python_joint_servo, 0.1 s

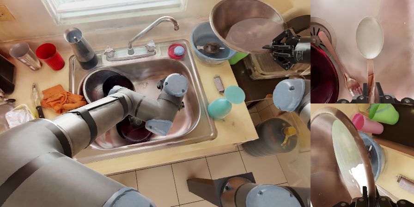R joints -104 -79 -131 -19 111 67, 473 -466 401, 68 20 -71, -68 -20 -70, 11. L joints -125 -120 -111 -36 92 -34, 403 -117 106, 6 0 -100, -2 -100 0, 15. Camera 146 -5 895, 36 -7 -93, -18 -98 0
right.servo_j([-1.811, -1.375, -2.292, -0.337, 1.934, 1.175])
right.gripper.move(0.011)
left.servo_j([-2.173, -2.097, -1.931, -0.635, 1.603, -0.589])
left.gripper.move(0.015)

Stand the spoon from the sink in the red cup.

right.gripper.move(0.000)
left.servo_j([-2.147, -1.981, -1.971, -0.655, 1.645, -0.752])
left.gripper.move(0.000)
